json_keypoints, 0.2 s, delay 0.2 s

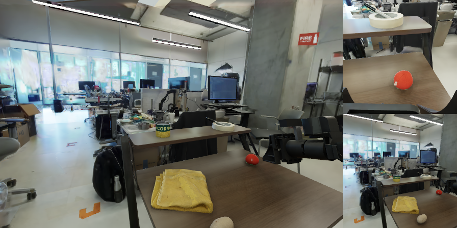R 702 -114 76, 93 -15 -35, -16 -99 -1, 54. Camera 361 471 342, 90 -40 -18, -40 -92 3
{"arm": {"points": [591.3, -96.0, 117.7, 708.3, -77.1, 76.2, 696.5, -150.1, 75.8]}}

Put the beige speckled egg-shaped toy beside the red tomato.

{"arm": {"points": [590.8, -95.4, 112.1, 707.4, -76.0, 69.1, 695.4, -150.5, 69.2]}}
